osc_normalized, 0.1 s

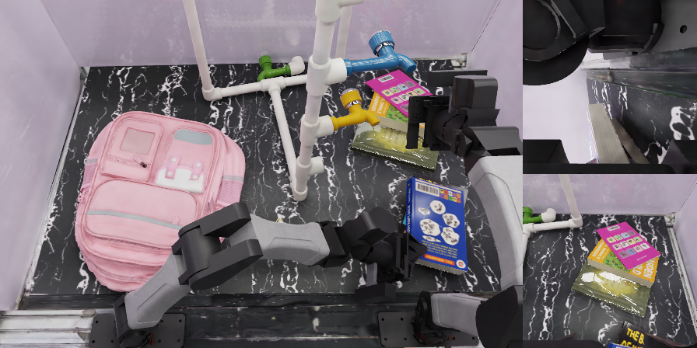R 335 -305 228, 75 0 -66, 1 -100 1, 74. L 153 -296 62, -17 -86 -49, 8 48 -87, 32. Camera -175 17 953, 51 2 -86, 0 -100 -3

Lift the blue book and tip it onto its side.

[0.000, 0.000, 0.000, 0.000, 0.000, 0.000, -1.00, -0.008, -0.005, 0.026, -0.007, 0.003, -0.001, 1.00]
